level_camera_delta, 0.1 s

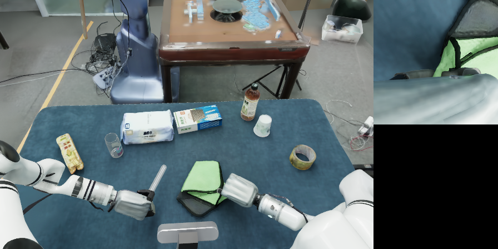R 144 866 401, -17 96 24, -88 -26 41, 0, tips 0 106 108, -12 115 137, -19 82 91, -37 86 78, -52 84 64. L -152 819 360, 24 77 59, 93 0 -37, 18, tips -30 95 114, -25 112 151, -7 82 92, 3 93 75, 22 93 73. Camera 910, -1 76 65, 100 1 0

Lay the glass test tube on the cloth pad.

R500500500500500500501t500500500i500500500 L524493508500503500482i500500500
